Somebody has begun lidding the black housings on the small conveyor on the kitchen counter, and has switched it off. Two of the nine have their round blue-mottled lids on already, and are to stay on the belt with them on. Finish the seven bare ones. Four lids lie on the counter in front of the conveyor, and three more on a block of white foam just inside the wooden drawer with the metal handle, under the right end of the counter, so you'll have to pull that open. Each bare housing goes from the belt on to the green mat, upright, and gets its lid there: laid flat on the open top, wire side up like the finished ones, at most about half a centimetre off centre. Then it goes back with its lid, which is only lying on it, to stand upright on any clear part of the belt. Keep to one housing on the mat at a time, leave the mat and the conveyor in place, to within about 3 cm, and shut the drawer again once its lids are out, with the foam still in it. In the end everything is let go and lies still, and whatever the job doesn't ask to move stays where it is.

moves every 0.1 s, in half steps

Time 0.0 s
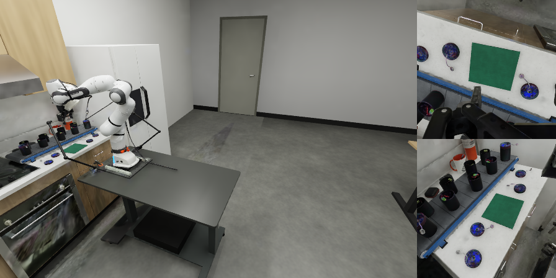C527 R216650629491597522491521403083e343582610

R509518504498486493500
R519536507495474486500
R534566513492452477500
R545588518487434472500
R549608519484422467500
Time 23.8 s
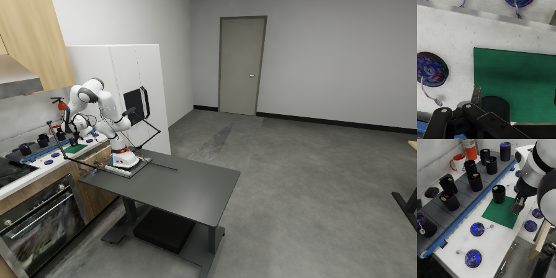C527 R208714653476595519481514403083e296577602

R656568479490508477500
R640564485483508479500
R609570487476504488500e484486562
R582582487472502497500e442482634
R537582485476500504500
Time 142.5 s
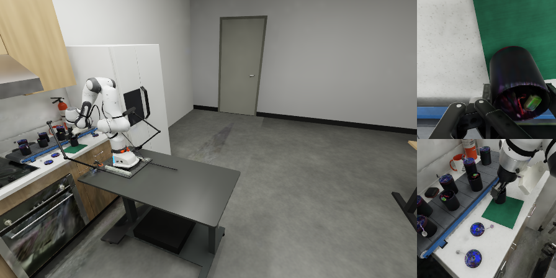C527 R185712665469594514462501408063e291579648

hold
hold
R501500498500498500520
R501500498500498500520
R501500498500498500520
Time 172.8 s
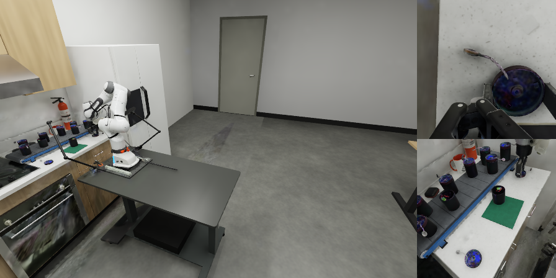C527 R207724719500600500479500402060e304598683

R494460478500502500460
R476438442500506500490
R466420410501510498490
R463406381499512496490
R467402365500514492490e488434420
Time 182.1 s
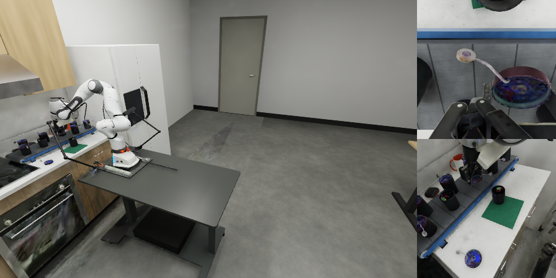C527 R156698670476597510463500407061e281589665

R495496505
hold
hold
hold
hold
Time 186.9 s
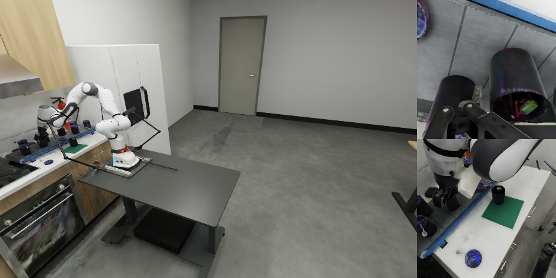C527 R138699637458591503496501400076e269594661

R491494504498500501460
R493498502498500499460
R496500499498500499460
R498500499500500500460
R511480499498500499460
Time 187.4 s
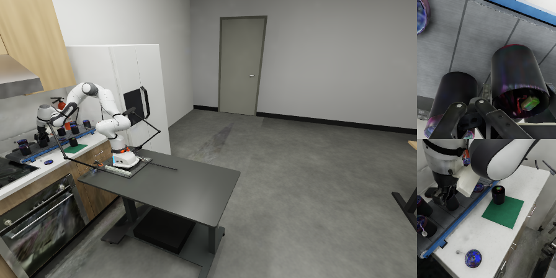C527 R137698638457590502496500400062e269594662

R523460500
R571450504495502503490
R621450511493506502490
R665474531503512497490e635408434
R692502549518520488490e636400393
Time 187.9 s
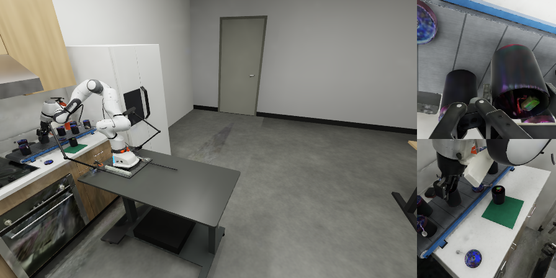C527 R147688638454589498493494400062e281588662

R679526560523520485490
R654540566523520485490
R646558580514518487490
R645570592505514489490
R631582592498510493490
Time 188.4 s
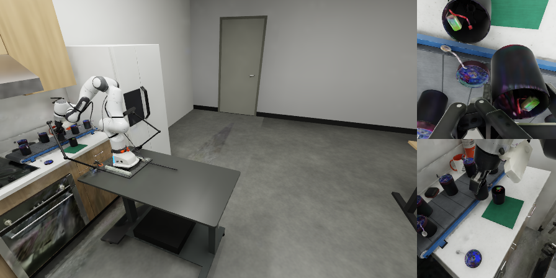C527 R171691653459591510484504401062e298579654

R614588584492508498490
R587590562494506500490e496494484
R580604558499506498490e459490460
R582616551504506486490
R588624542508508477490
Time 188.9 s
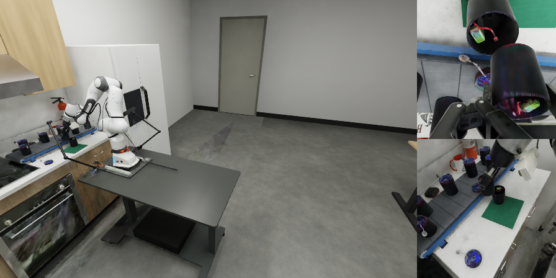C527 R172693660448585503483493402062e301580657

R500500500500500500490
R500500500
R499494498
R507502498
R513508499
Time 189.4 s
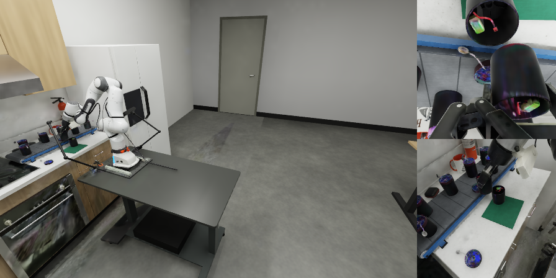C527 R170691660446584503483493402062e300580657

R515512498
R515512498
R515512498
R515512500
R513512499
R508508500
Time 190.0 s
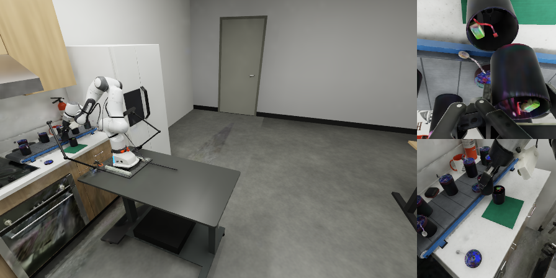C527 R172692660447585503483493402062e301580657

R504504499
hold
hold
hold
hold
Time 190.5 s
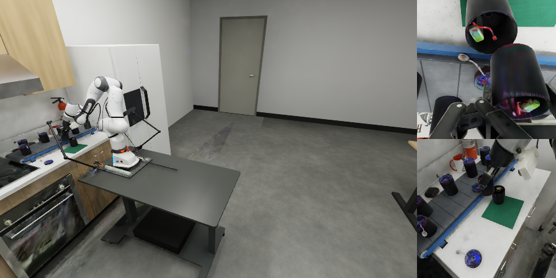C527 R172693659448585503482493402062e301580657

hold
R499486502
R499472502
R497468497494498498490
R492470490487498494490
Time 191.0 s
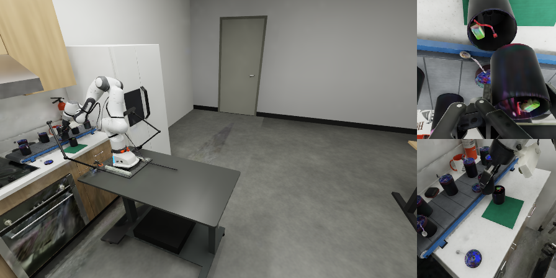C527 R173691660449586504482494402062e302581658

R473490470475496483490
R455506451468494471490
R435510439485494469490
R421510438506492469490
R426506450529492475490
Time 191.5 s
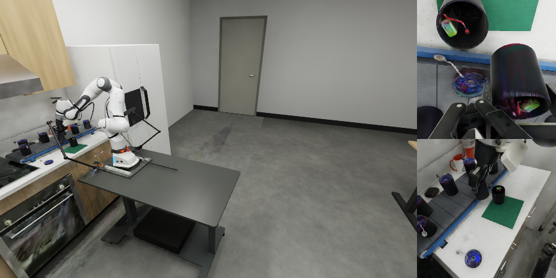C527 R166692651465594495485489402062e296586665

R433500464544492481490
R401494461537504508490
R366488458526514534490
R358496465513518545490
R368508467505516543490
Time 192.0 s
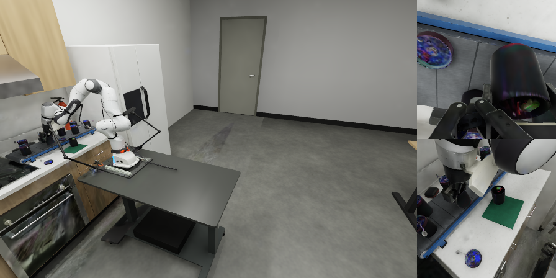C527 R149694639459591510483503402062e279586656

R401516484500512531490
R425518493498508522490
R449518499496504515490
R462516502497502512490
R471514501497500510490
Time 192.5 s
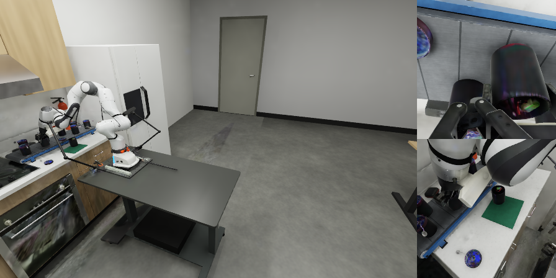C527 R141697638452587512479502402062e271589655

R474512497498500508490
R476506496498500508490
R476502496500500508490e487514511
R478500496500500508490e489512511
R478500496498500508490
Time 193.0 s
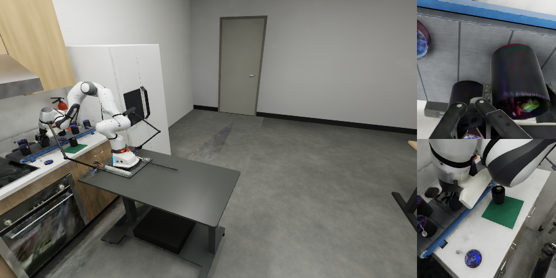C527 R140699638451586512479502402062e270590656

R481498495498500506490
R481498495498500506490
R485498496
R487498494
R491498496
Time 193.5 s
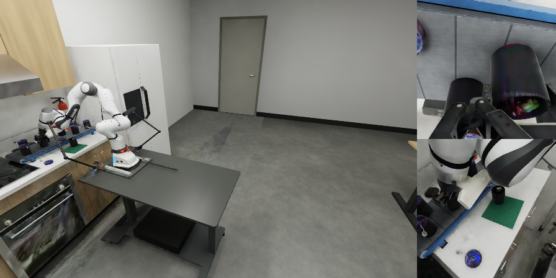C527 R138699638449585512478501402062e269591658

R495498497
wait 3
R503500503
R503500503
R503500503
R503500503
hold
hold
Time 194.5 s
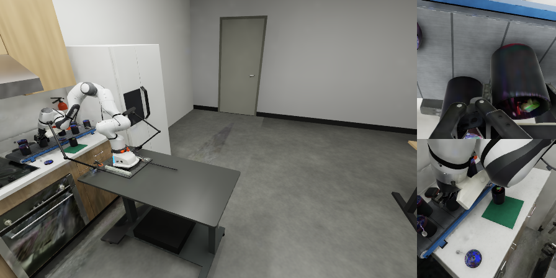C527 R137699637449585511479500402062e269592658

hold
R504498501500500500521
R504498501500500500521
R503498503502500501521
R503500503502500501515
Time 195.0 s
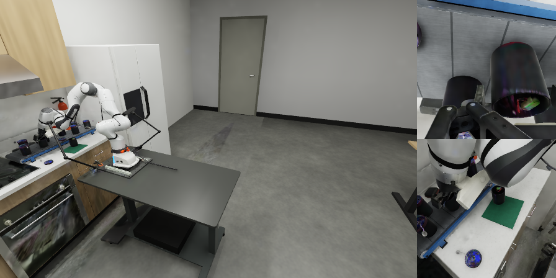C527 R137698638448585511479500402080e269591658

R517482498501500498507
R531464494
R545448487501496488500
R557440486501492480500
R561452504503488472500
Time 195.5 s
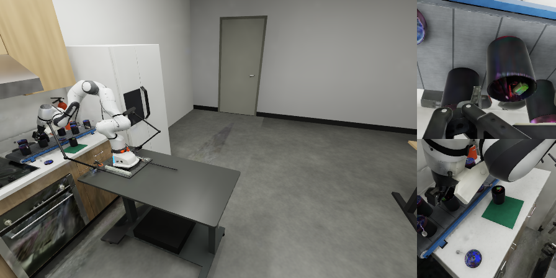C527 R140690636451586510481500402083e274588656

R562468523503484466500e547490525
R565486559501478459500e541510556
R566496586495474455500
R564518610489470449500
R561536622484464444500
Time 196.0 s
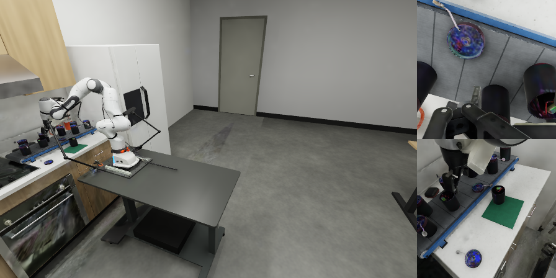C527 R153689652474596513493511401083e281587660

R550550602479464445500
R539556581476466450500
R525556548477472463500
R515550523480478472500
R504532499484486481500
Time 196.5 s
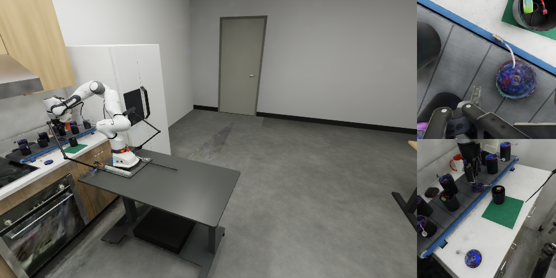C527 R161699669497600506510506401083e278596672

R499514487487490488500
R497502487489492493500
R497496489491494494500
R500496492491496494500
R500498492491496494500
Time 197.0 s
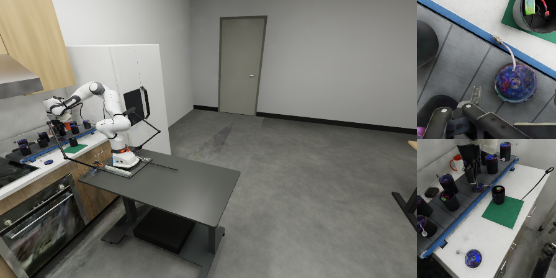C527 R161700669500600504512504401083e276599674

R499498489491496496500
R499500489492498498500
R498500491494500498500
R500498494
R501496496
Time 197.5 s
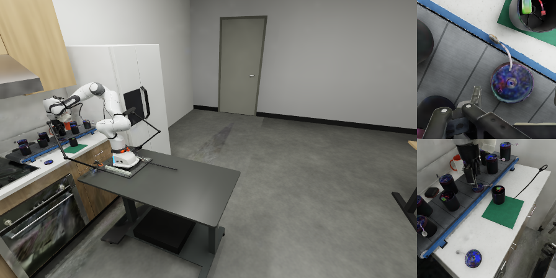C527 R160700668501600500513500401083e275600675

R501496498
hold
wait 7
R501522504
R499544504
R497558503
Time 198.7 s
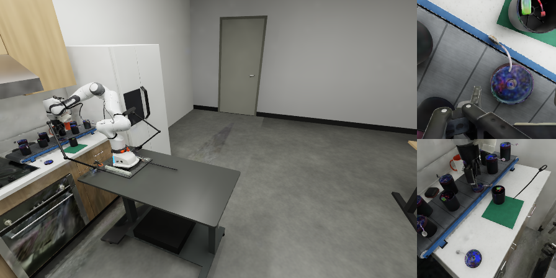C527 R161701668502600500513500401083e275601676

R492566500
R486556498
R484546498502498507500
R484530500502500507500
R485522500504500507500
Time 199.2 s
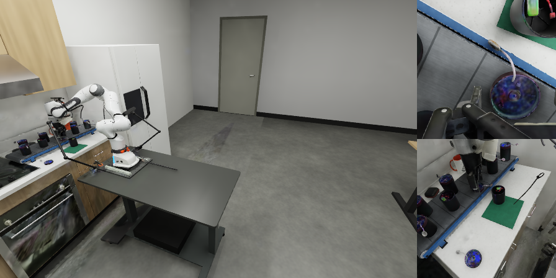C527 R161708668504600499513498401083e273604677

R485516502505500505500
R485516502505500505500
R485514500505500505460
R487514503505500505460
R489514501503500505460
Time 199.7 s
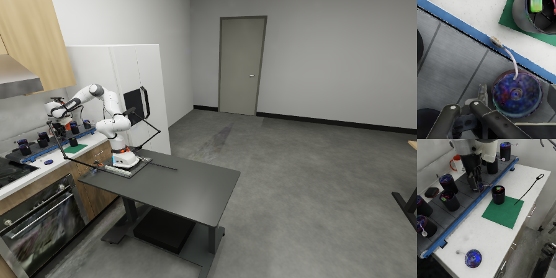C527 R160709668502600500514500401066e272604677

R494512500501500504460
R496508499501500502460
R496506499501500502460
R501480498501504502460
R505452497501508502460
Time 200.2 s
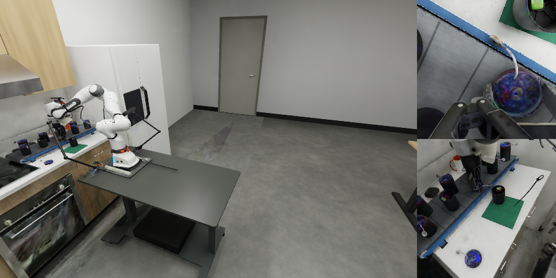C527 R160709668502600500513500401060e272604677

R531430494501526502490
R558410493501540502490
R600424489501552498490
R630450487502556494490e607406446
R642494486503556495490e602416442
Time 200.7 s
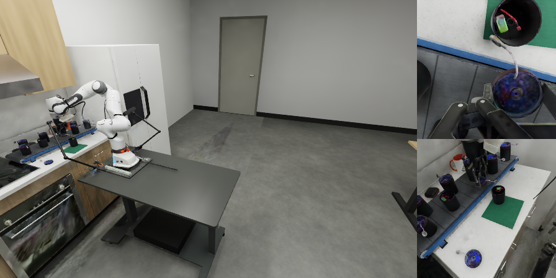C527 R168697666499600499486499401060e283595674

R643528484503556495490
R618542484502544494490
R593540485501534496490
R559522489501520496490
R537506491501512498490
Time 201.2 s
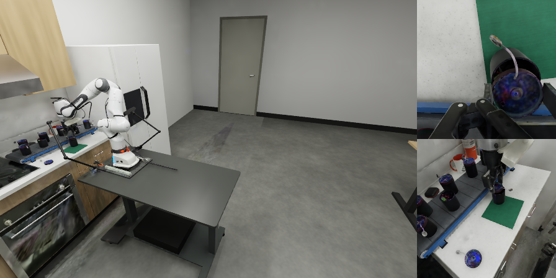C527 R183704665500600500464500407060e293588669

R522496494501508498490
R518492494
R516494496
R516494496
R513496497
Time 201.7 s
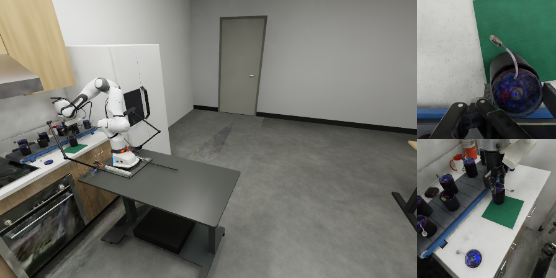C527 R185703664500600500462500408060e294587667

R511496499
R506498500
hold
hold
hold
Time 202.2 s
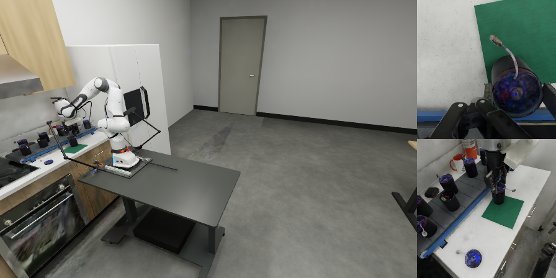C527 R186703664501600501461501408060e294585665

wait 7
R499504498
R499508498
R501508498
R501508498
R501508498
R501508498
R501508498
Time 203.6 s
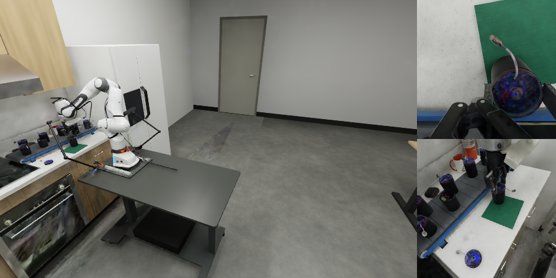C527 R186703664501600500462500408060e294586665

R501506498
R498504499
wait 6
R496500501
R496500501
R498500501
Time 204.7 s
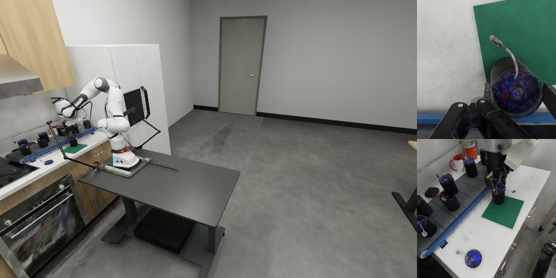C527 R186704664501600499462500408060e294586666

hold
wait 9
R498500501502500499517
R498500501502500499517
R495510503507500514517
R492520506513500528512
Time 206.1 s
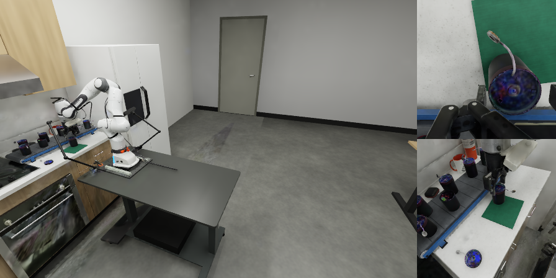C527 R185704663499600500463500407074e294586666

R497530510518502540500
R510538511522504543500
R520534511519504536500
R524530511518504527500
R500500500500500500500
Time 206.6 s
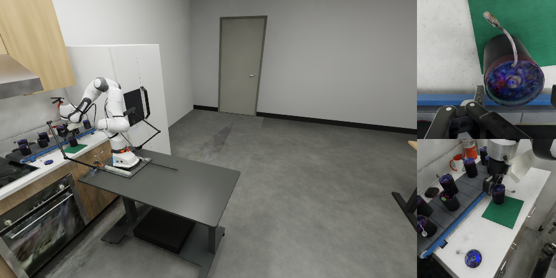C527 R180707664478597507464498407077e295584663

R500500500500500500500
R498492499
R499494502
R503496503
R507498504
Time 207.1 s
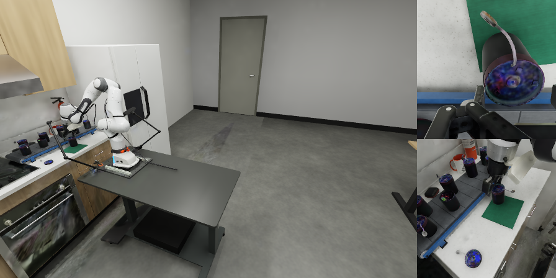C527 R179706663476597507465498407077e295584663

R507498504
R507498504
R508498502
R506498502
R504498501
hold
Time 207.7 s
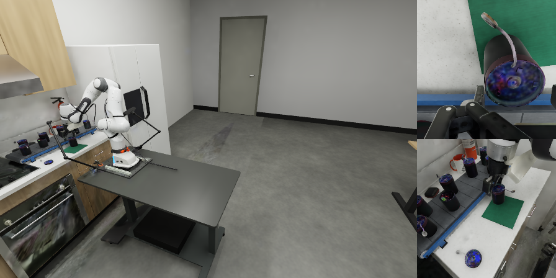C527 R179707664478597507464498407077e295584663

hold
hold
hold
hold
hold
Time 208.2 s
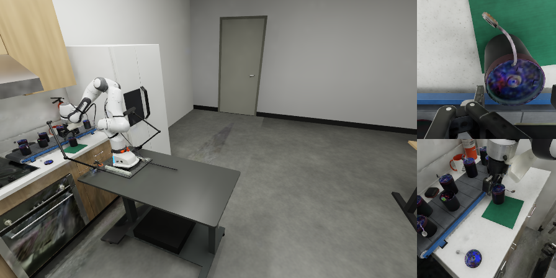C527 R179706664478597507464498407077e295584663

hold
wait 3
R504502501502500501506
R505502503502502499506
R511502507504504499505
R514502510506504500500
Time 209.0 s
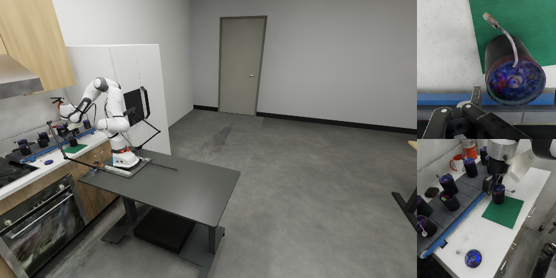C527 R180706664478597507464498407083e295584663

R519504507506504502500
R524506504506504502500
R522512502507504504500
R520516501507502504500
R512520501507502504500
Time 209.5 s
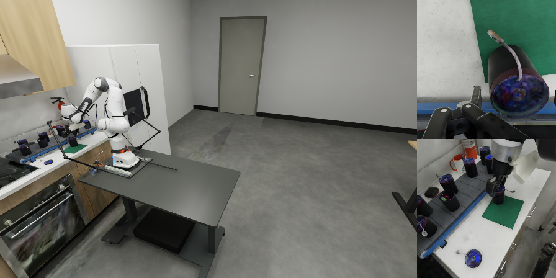C527 R183708664479598506463498407083e297583662

R507522504507502506500
R502516507507504506500
R498512508507504506500
R495506505507504506500
R493504504507502504500
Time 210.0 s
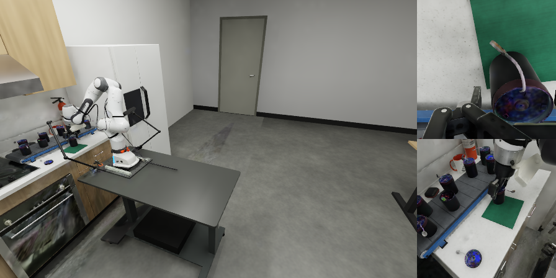C527 R185710664479598506463498407083e297583662

R493504504507502504500
R495504505507502504500
R495502505507502504500
R497502503
hold
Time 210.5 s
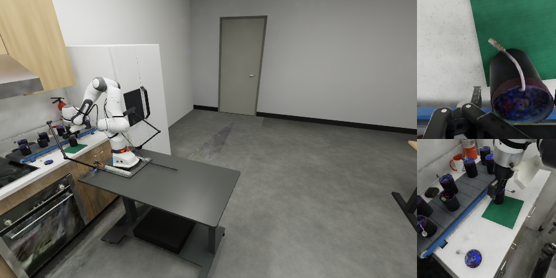C527 R184710664477597510462500407083e295582660

hold
hold
hold
hold
hold
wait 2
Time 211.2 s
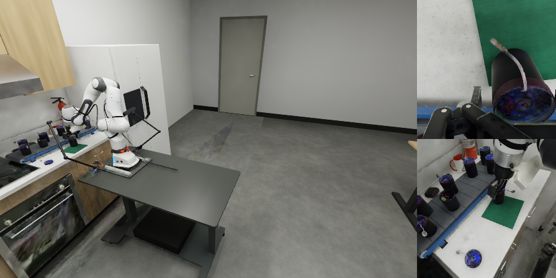C527 R184710665477597511462502407083e295582659

R501500498498500501460
R501500498498500501460
R501500498498500499460
R500500500498500499460
R500500500498500499460
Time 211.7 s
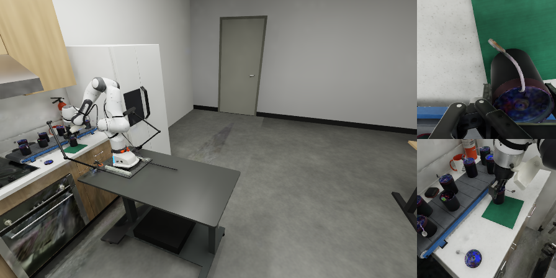C527 R184710664477597511462501407062e295582659

R500500500498500499460
R500500500498500499460
hold
R500482500
R499464498
R495432495495500495490
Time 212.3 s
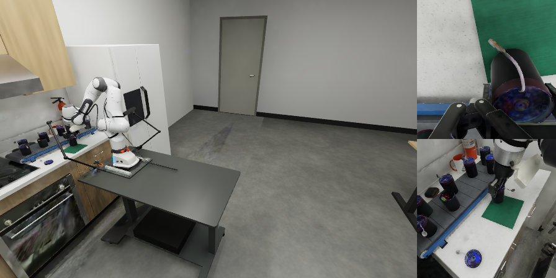C527 R184708664476597510462500408062e296582659

R494408490492500490490
R482404491491498487490
R471406492491496487490
R446432517494496492490
R424454538499494498490
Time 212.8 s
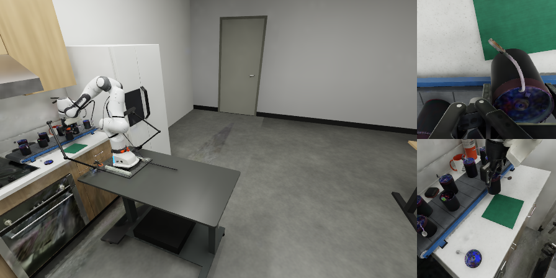C527 R178693666479597508461499408062e300583661

R403470538502494501490
R389476529503494503490
R392492509
R397506498504498499490
R425520495
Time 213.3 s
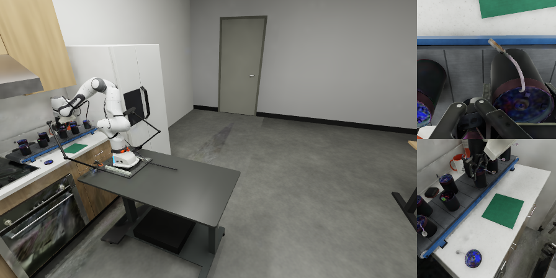C527 R161693671476597509462500407062e288587665

R445528496
R467522500
R478514505
R482506504
R487504503
